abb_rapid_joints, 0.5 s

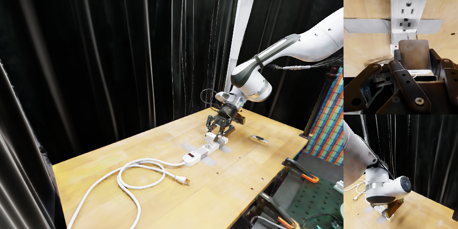R joints -68 55 48 -121 3 139 -121, 512 -21 84, 0 71 -71, -100 -3 -2, 42. Camera 138 532 518, 68 -57 -45, -63 -77 3
MoveAbsJ [-67.9,54.6,47.7,-120.8,2.6,139.5,-121.2], vmax, fine, tool0;
g_MoveTo 42.3;

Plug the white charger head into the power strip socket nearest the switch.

MoveAbsJ [-66.4,55.4,46.9,-120.2,2.9,141.9,-120.7], vmax, fine, tool0;
g_MoveTo 1.8;
